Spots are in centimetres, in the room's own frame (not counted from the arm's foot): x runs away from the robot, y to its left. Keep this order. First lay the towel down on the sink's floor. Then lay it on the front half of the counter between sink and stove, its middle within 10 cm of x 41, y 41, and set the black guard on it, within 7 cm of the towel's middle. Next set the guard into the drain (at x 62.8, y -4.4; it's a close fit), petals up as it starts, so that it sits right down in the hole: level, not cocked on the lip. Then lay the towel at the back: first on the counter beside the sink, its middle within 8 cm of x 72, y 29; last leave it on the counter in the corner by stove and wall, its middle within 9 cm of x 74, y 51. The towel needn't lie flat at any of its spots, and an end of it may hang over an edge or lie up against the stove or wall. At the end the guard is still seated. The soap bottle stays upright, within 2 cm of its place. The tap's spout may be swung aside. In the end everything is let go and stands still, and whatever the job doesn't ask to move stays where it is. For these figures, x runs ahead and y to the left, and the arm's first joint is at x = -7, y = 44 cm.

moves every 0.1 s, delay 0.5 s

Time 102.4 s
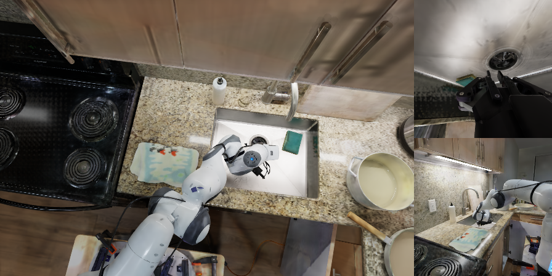C573 R577811336538584538430500571026e473705250

R428444460486491507509
R422455461488489504500
R418468463490489502507e458433468
R416475464491488501500e460440466
R417480466492488500507
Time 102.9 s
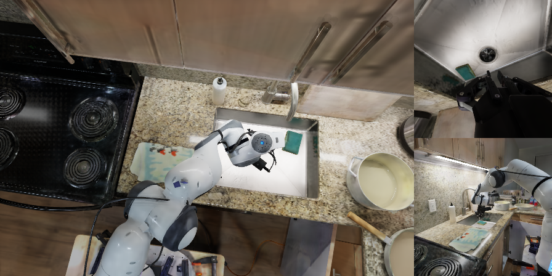C573 R562779333520594529422498562028e464671250

R418480469494489499500
R420480472495489498507
R423480475496490498500
R426479476496490497507
R429479478497490497500
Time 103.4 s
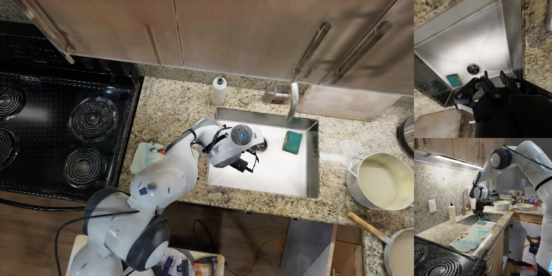C573 R530768324508598517413499548039e449648242

R430479479497490497507
R430479481498491498500
R430482482497490498507
R429485484497490499505
R436496486498492499505
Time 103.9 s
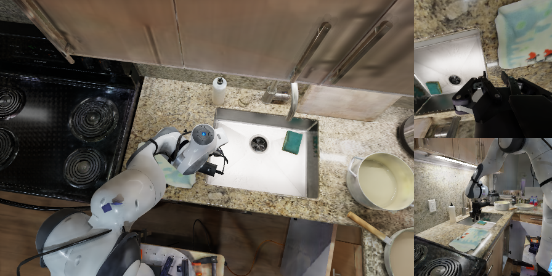C573 R496767316501600509406498533047e437635233

R445506489499495498500
R464517493500498497500
R480524500502501496500
R497517508504502496500
R508509514505504496500
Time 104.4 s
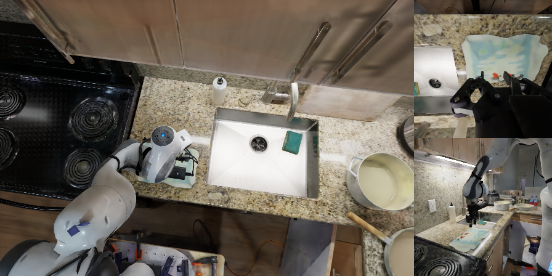C573 R463765308499600501401498516058e429627221

R513502518505504497500
R514497520505504497500
R514496521505504497500
R514496521505504497500
R513497518504504497500
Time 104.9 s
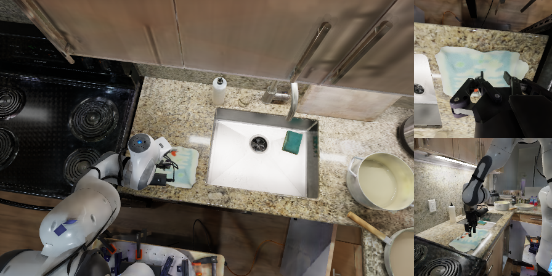C573 R442772299497600495400498508060e425626219

R511498513502503498500
R508500508
R505501504
R502501501
hold
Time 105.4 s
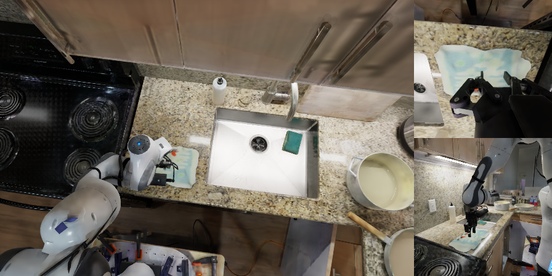C573 R443772302498600498400499510060e425627220

hold
hold
hold
R499499499
R499499499
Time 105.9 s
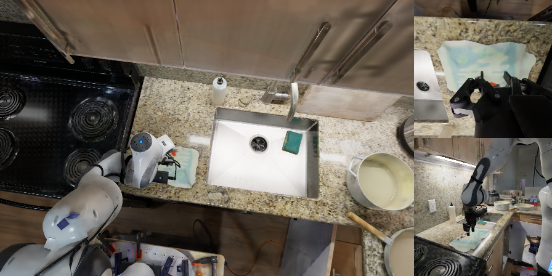C573 R446772305500600500401500512060e425627222

R499499499
R499499499
R499499499
R499499499
R499499499
R499499499
R499499499
R499499499
R499508499
R500518499
R500528499
R501536501
R501531502501500501460
R502522503501499501460
R502513505502499501460
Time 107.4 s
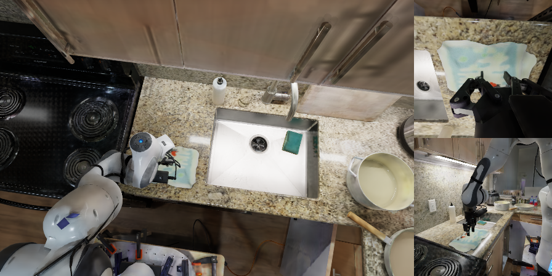C573 R446773305500600500401500512060e425627222

R501506507502499501460
R502505506502499501464
R502506504502499501475
R502507503501500500485
R501506502501500500486
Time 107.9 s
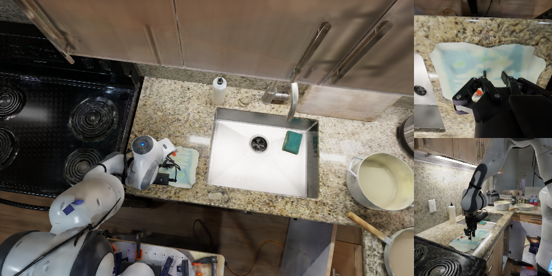C573 R446780303501600498401501512041e424631227

R501506502500500500486
R501506502500500500486
R501506502
R501505502
R501505502
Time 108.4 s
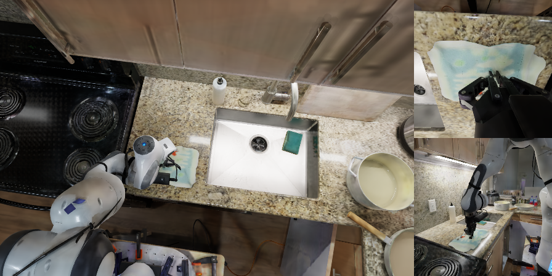C573 R446780304499600500401500512014e424631228

R501505502
R501505502
R501505501
R501505501
R501505501
R501505501
R501506501
R501506501
R501505501
R501492502
R501479502
R503464511500503499490
R505450518500507499490
R506452528499517500490
R507461535498525500490
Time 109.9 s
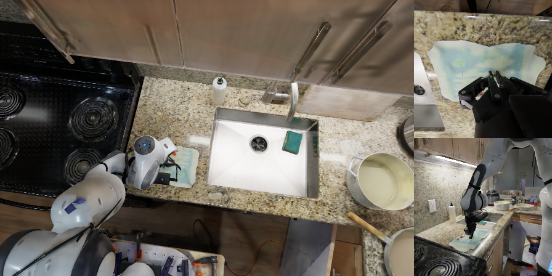C573 R446781304499600500401499512014e424631228

R509475542498530500490
R511486548497532499490
R512495553497534499490
R512500557496535499490
R512501560496535499490
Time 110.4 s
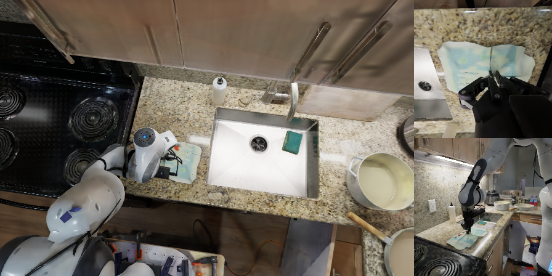C573 R448772310499600502402499518014e425629225

R512501561496534499490
R513500561497534499490
R513499560497535499490
R516499560497535499490
R519500560497535499490
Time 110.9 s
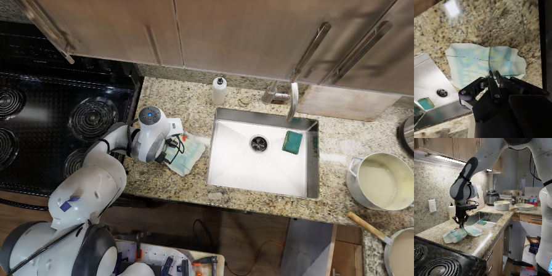C573 R453765329499600503418497557014e424634233

R524502562497534499490
R529504563497534499490
R532508561497534499490
R532511558497533499490
R527517547497525499490
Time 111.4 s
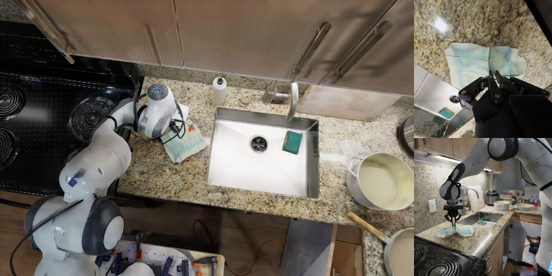C573 R458766349499600502448497586014e424647247

R521522538498517498490
R514526527498510498490
R508527520498506498490
R502516514498504499490
R498505510499503499490
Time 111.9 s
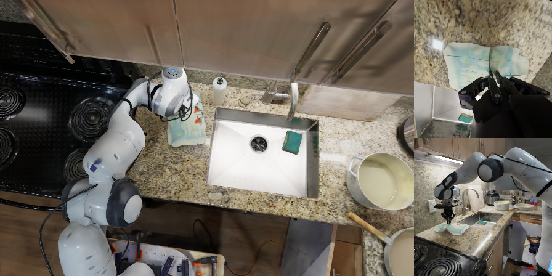C573 R470768368498600502487498599014e429666259

R495496507499502499536
R494491505499502500536
R494492503498502500535
R494493501498502500525
R496494501499502499515
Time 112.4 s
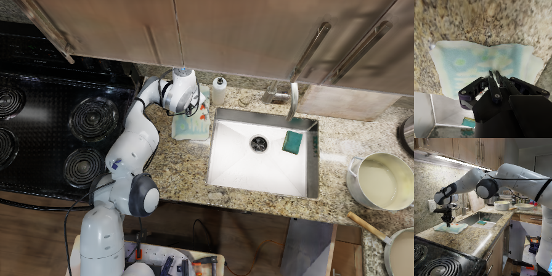C573 R477780375499600501497499600014e436685264

R498496501499501499506
R500499499
hold
R502501499
R502500499
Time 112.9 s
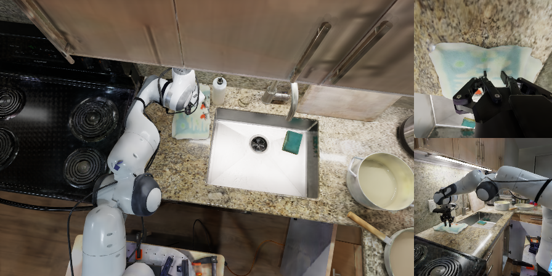C573 R476779377499600501498499600047e437688265

hold
hold
hold
R500488499500500499510
R500476499500500500510
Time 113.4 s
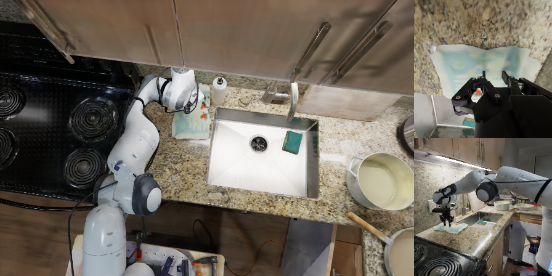C573 R475778377499600500499500600050e437688265

R499477498500500500507
R499480497
R499487496
R499493496
R499496495
R499497495
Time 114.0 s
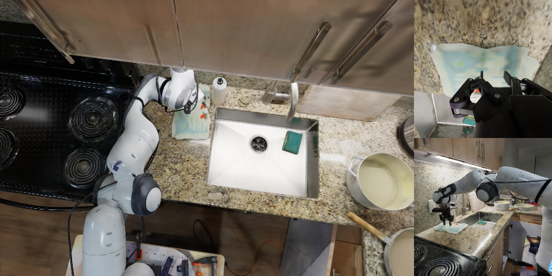C573 R476776377500600500499500600060e437688265

R499497496
R499497496
R498498496
R498499497
R498500498
hold
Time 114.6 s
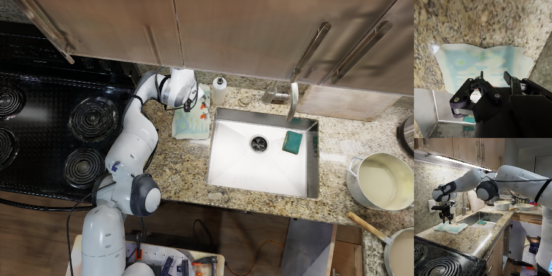C573 R476773378500600501499499600060e437686265

hold
R500501502
R500501503
R501500503
R501500503
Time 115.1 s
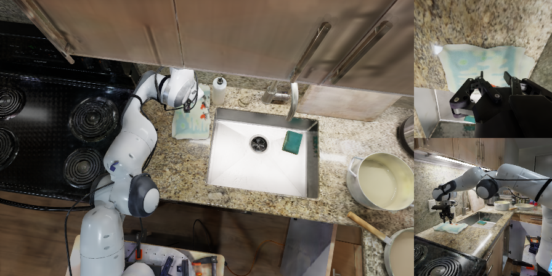C573 R475772376500600500499500600060e436684264

R502500503
R502500503
R502500503
R502500502
R501500502
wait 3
R503510501
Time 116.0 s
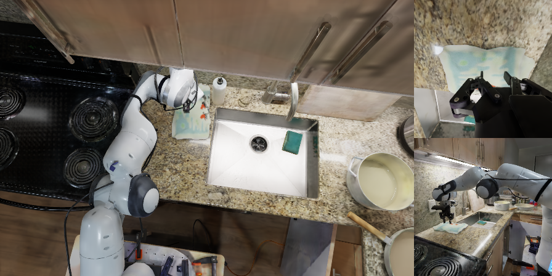C573 R475772376500600500499500600060e436684264

R505520501
R507530501
R509538501
R506531502500499499460
R504521504500499499460
R501510505501499499460
R500506504500499500460
R500507502500500500464
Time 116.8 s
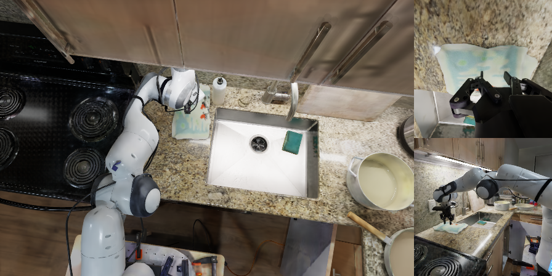C573 R476776376499600500500500600060e437685265

R500508502500500500474
R500508501499500500485
R500508500499500500486
R500508499499500500486
R499508499499500500486
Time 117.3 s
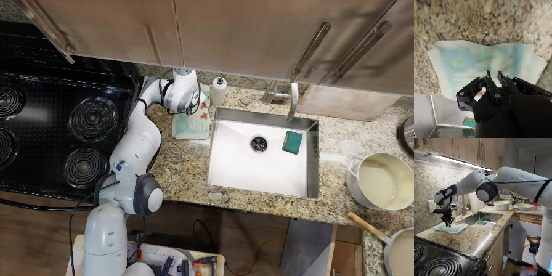C573 R477780376500600500499500600021e438689265

R499507499
R499507499
R499507498
R499507498
R499507498
